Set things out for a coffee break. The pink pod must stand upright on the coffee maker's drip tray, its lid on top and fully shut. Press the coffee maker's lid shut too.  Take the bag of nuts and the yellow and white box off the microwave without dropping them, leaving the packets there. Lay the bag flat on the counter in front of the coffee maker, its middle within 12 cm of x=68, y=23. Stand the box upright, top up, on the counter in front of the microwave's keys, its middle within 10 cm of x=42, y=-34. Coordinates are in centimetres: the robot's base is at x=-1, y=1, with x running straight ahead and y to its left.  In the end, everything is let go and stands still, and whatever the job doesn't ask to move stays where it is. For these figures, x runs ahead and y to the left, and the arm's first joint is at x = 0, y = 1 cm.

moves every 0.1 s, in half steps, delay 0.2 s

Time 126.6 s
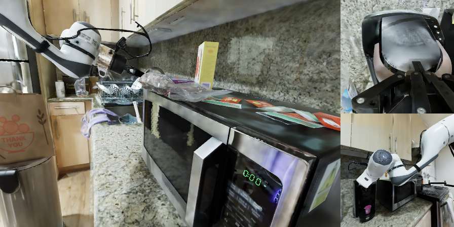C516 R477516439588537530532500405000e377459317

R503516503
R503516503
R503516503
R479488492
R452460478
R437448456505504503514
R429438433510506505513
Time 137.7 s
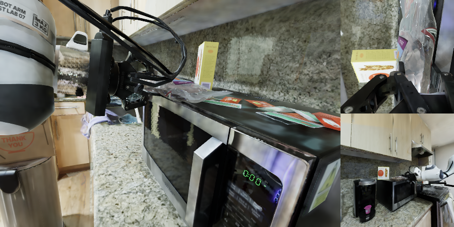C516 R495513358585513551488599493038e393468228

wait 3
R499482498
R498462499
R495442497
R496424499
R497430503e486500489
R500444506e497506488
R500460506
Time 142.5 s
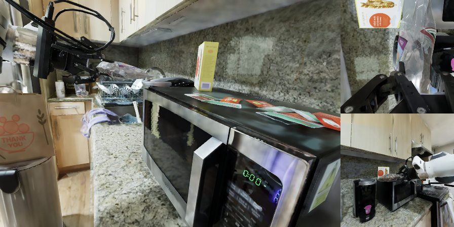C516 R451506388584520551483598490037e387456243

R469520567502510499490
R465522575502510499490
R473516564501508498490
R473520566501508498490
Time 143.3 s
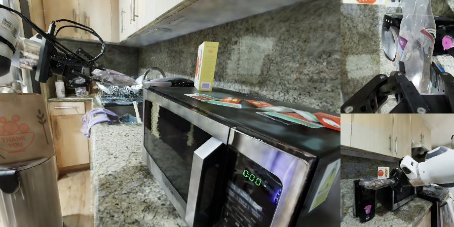C516 R438513406583525549478597487037e382449266

R486560560500508500490
R486572560501508502490
R494562550501508502490
R504570543501508502490
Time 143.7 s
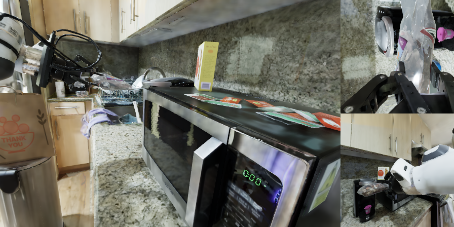C516 R432520414584527547477596487037e375447279

R512582536501508502490
R517594530501508504490
R519580524501508502490
R523584521501508502490
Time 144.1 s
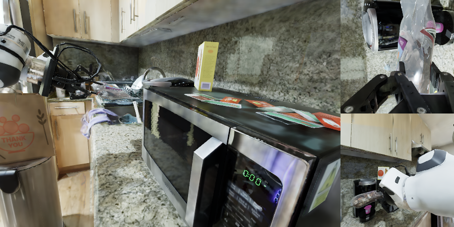C516 R429530420584530545474595486037e368447291

R525588520501508502490
R528600517499508504490
R529584513501508502490
R531588512499508502490
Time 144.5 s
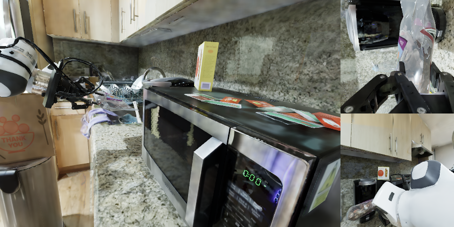C516 R429541422584532544471595485037e362450301

R531594514499508504490
R531604514499510504490
R530590510501510502490
R528596511501508502490e487550579
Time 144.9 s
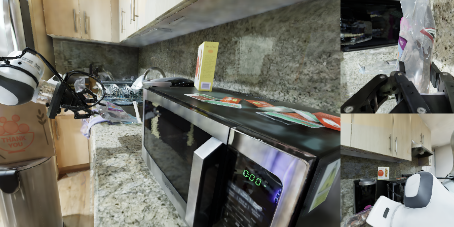C516 R429552424583536542469593483037e357454310

R528598511499508504490e493550577
R529598508499508504490
R532586503499508504490
R529578500501508502490
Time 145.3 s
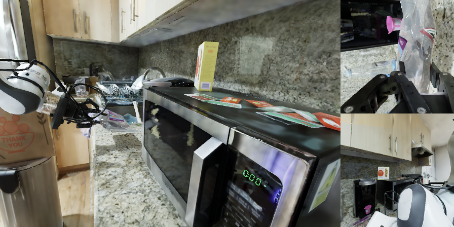C516 R430564427583538540467593483037e354459319

R526568497501506502490
R526562495502506501490
R524554491502506501490
R526546490502506501490
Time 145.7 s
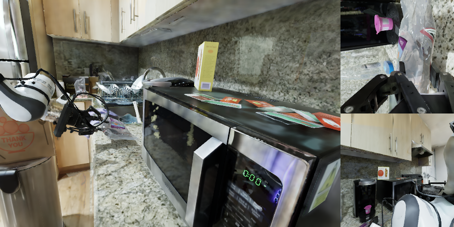C516 R430573428583539539465592482037e352464326

R526542488502506501490
R526540488
R525536486
R525532486
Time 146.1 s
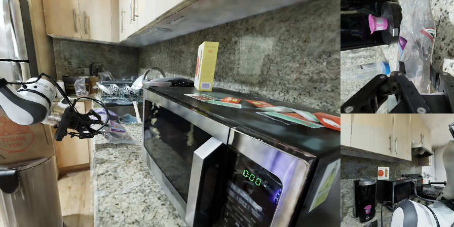C516 R430576429583539539465592483037e351466328

R525528486
R525526486
R525526486
R525526485501504502514
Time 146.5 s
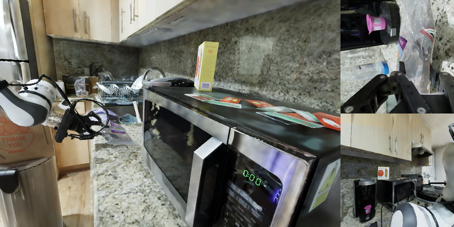C516 R430578429584539539465592483037e351467330

R523524487
R514518492500502500514
R505518494500500500507
R498514499500498500509
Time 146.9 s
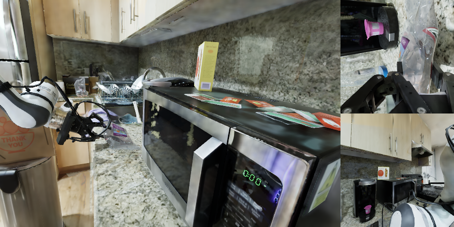C516 R433580427584539537464592484047e352468331

R496510501500498500509
R496506501500498500507
R496502501
hold
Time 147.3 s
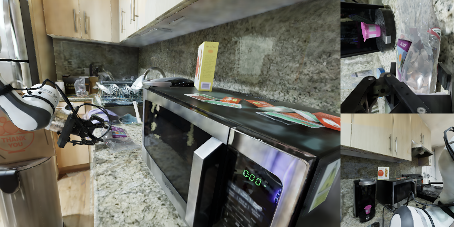C516 R434582427584539537464592484060e352469332

hold
hold
R476498490
R455500480
R433492469
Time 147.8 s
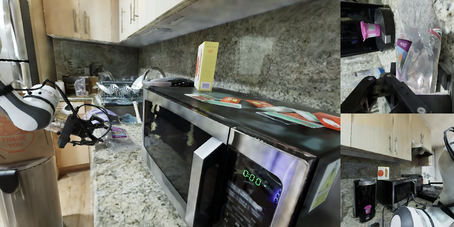C516 R433583427584539537464592484060e352470332

R421482456
R436438450500502500491
R458394448499504498491
R509370458498506501483
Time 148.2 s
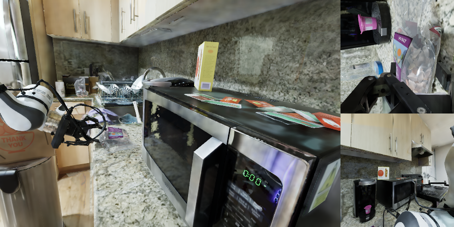C516 R426582427583539540465592484058e350468330

R548366463494508502489
R575406472495508504482
R584452480493506504490
R583488493493504504492
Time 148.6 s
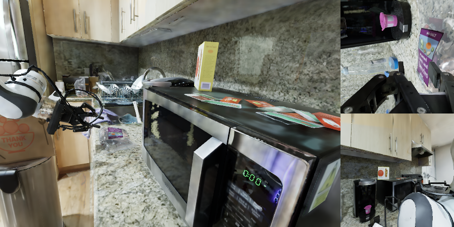C516 R427565427584536541467593486039e353460321

R556504500492502502500e524508512
R558508514494500500491e520516525
R564510525494498500491
R576512532494498500490
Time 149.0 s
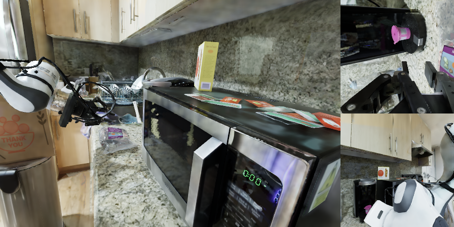C516 R439560425584538538464592487029e358458319

R560512526494498500500
R563512530495498497491
R566512533495496497491
R578512538496496499491
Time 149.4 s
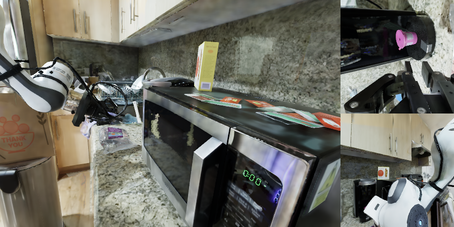C516 R450560428584539537463592486020e362461323

R560512528
R565512531496498499492
R570510534495498497492
R576510538495498497495
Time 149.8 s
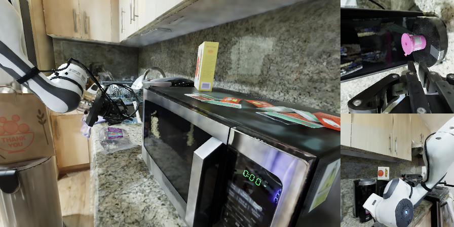C516 R460561432584539537463592486010e365466328

R584514540
R587516541e550556542
R564518535e543546533
R556520536496498501490
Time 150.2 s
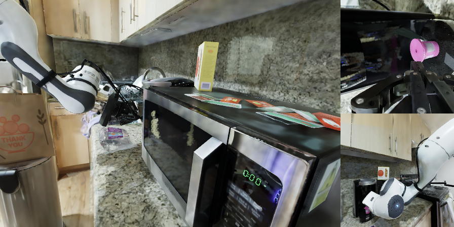C516 R472561436585538537465592486003e369471333

R547518534
R545516533
R536522529
R526528524
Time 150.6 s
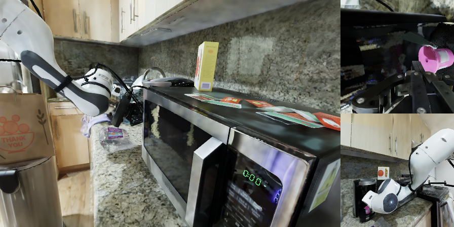C516 R482562439584538538465592485001e375477337

R516530520
R509526516
R504524513
R501524510
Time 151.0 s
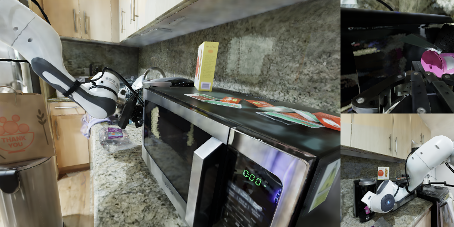C516 R486565441584538538465592484001e379481339

R498522509
R498522507
R498522507
R497518505
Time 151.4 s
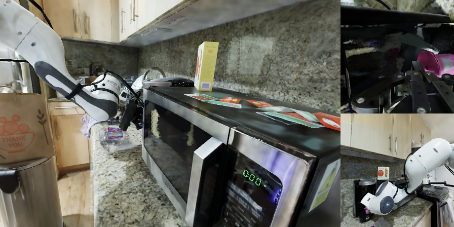C516 R487568442584538538466592483001e379483341

R497514505
R497510505
R497508505
R497506505
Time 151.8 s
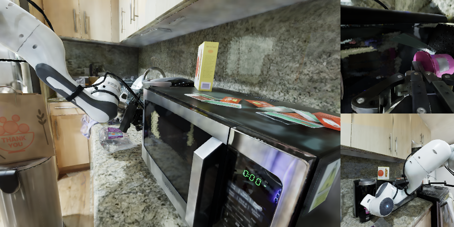C516 R487569442584538538466592483001e379484341

R497506503
R497506503
R498506501
R498506501
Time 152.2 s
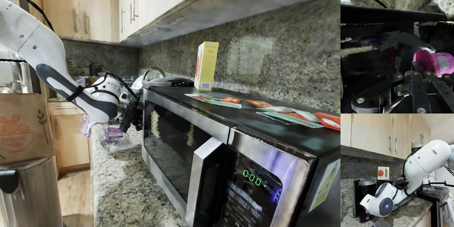C516 R487569443584538538465592484001e379484341

R498506499
R498506499
R498506499
R498506499
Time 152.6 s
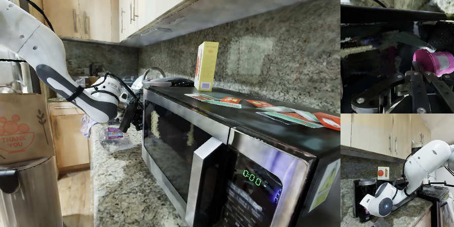C516 R487570443584539538465592484000e379484341

R498504499
R498504499
R499504498
R499504498
R499510498
R499514498
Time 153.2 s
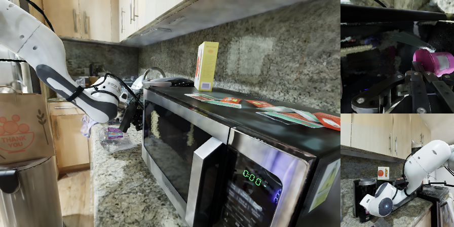C516 R487570443584539538465592484000e379484341

R499514498
R499514498
R499514498
R499514498
R499514498
R499514498
R499514498
R499514498
R499514498
R499514498
R499514498
R499514498
R499514498
R497490497
R494468495
R468458484
R444448472
R438446464
R422428448502504501500
R415412431506506505500
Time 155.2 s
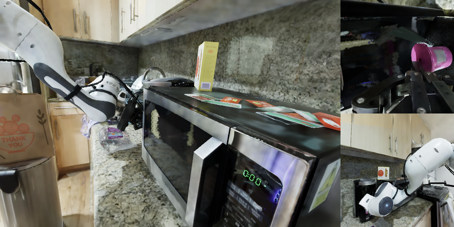C516 R483569443583541539463591483000e378482340

R423382420509510516514
R434360415515514529505
R457384425511512524508
R469386422513510530500
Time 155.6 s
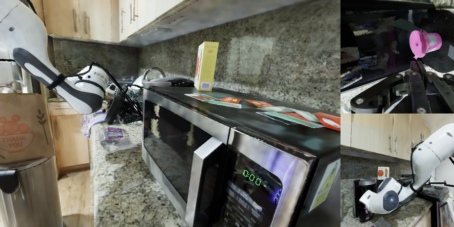C516 R472560440580545539457589486007e373472333

R473392420512512536500
R482388418516514541508
R490380415517514545508
R500384413519514544516
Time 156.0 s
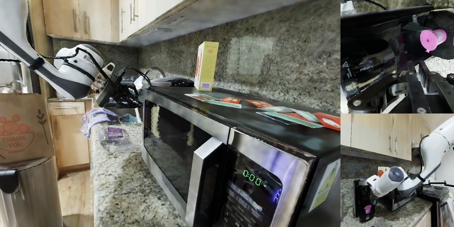C516 R468543434575554538443582496013e373460320

R505390411520514546510
R508398412520514546518
R508404412519514544510
R512412411517512545519
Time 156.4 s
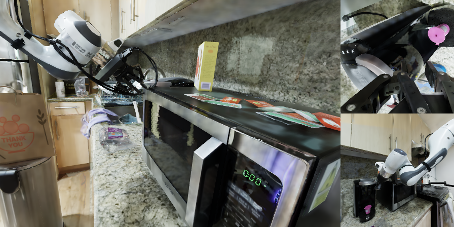C516 R472525425564565540426566511031e375453305

R514416411518510547511
R527424407522504546519
R540430407525498543511
R546446416523492535517
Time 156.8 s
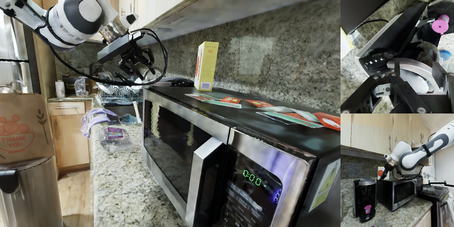C516 R479510415552572546415546525050e375449295

R547460426521488529509
R544470437522486525507
R520482463514486519500
R524488468515484515506
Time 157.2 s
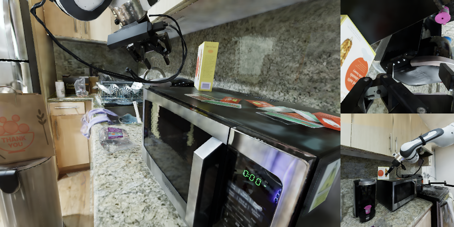C516 R490501402540571558408527530068e376448289

R531492470517480514506
R548494463520478513500
R537496470515482510500
R544494473515482508500
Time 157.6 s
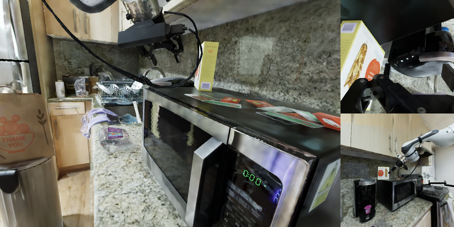C516 R497499395532566567406518527074e378448289

R545492476519478509500
R554492472524476510500
R541494478517480508500
R545494476517480508509
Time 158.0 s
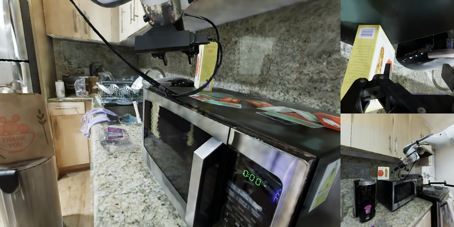C516 R506498389525559576403512523074e382450292

R546490478519478507509
R553488474521476508507e573538523
R543492477517480508500e565534517
R537492483514482506505
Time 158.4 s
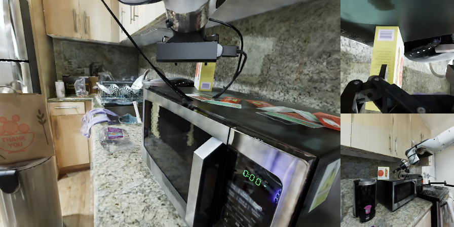C516 R515498383519551584402507517083e389453295

R527490492514482506505
R518488499514482506500
R514488498512482505500
R508490498508484506500
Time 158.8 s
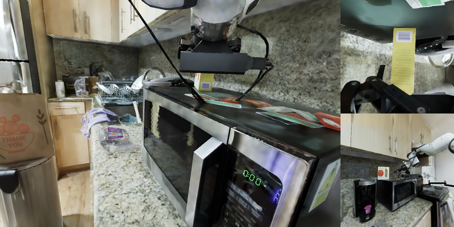C516 R524498377514544589401504513088e398458297

R502488501506486505500
R499488502506486505500
R495486504506486505500
R494488502506486505500
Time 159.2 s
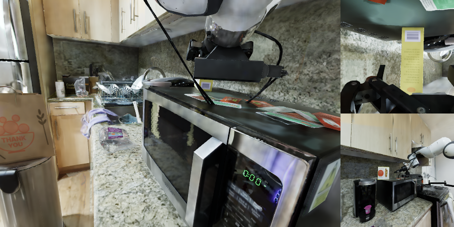C516 R529498375511540591401502510087e403462298

R494488500506486505500
R488488503506486505500
R485488506503488503500
R480488510501490504500
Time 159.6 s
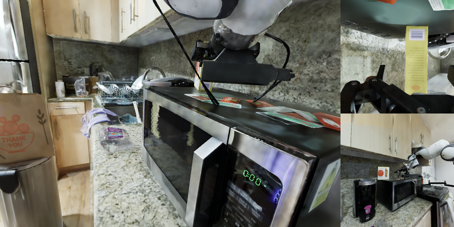C516 R531498374509537593400502509087e406464298

R476488511501490504500
R474488510501490504500
R476488509501490504500
R481490506501492504500
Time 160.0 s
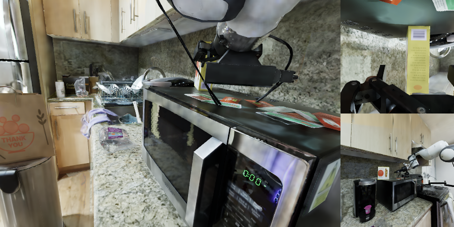C516 R532498374508536593400502507087e408465298

R486494502499494504500
R494498500
hold
hold
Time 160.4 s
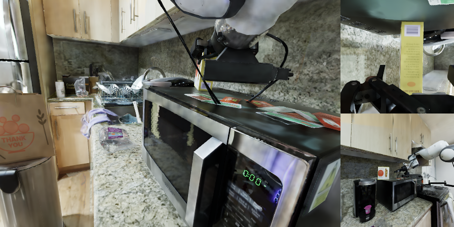C516 R529496375504535594400501503087e408465298

R499504498
hold
hold
hold
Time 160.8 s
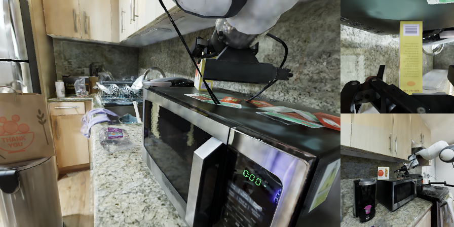C516 R529496375503535594400500503087e408465298

hold
hold
hold
hold
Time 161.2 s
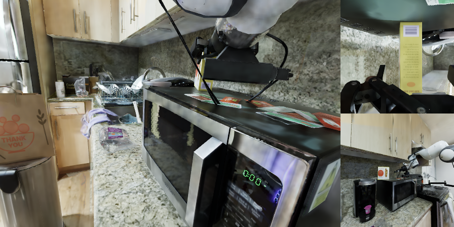C516 R529496375503536593400499503087e408465298

R498504530
R498506559
R500508571
R504512586
R513512594501506498500
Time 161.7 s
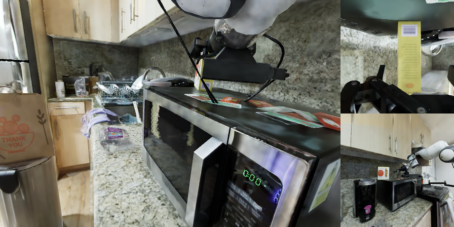C516 R528497378501536593400499502087e408466299

R515508573501506498500
R518504570503506497495
R519500565503508497495
R521496550506508498500
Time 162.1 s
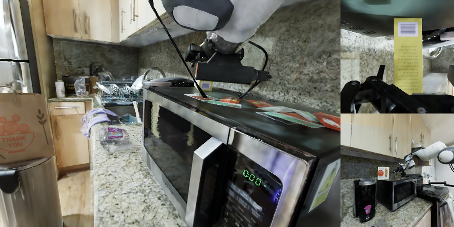C516 R527499390500538593400499500087e409468303

R519496551506508498495
R518496549506506498495
R519496543506506498500
R518494532506506498493
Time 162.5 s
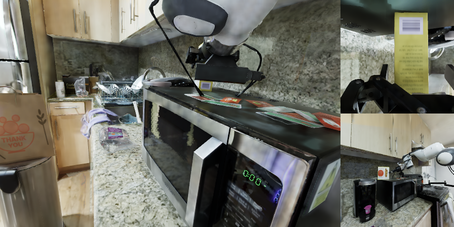C516 R527500396500538592400499501079e410471306

R517494524506508498493
R516494518506508498488
R515492516506508498493
R513492515506506498460
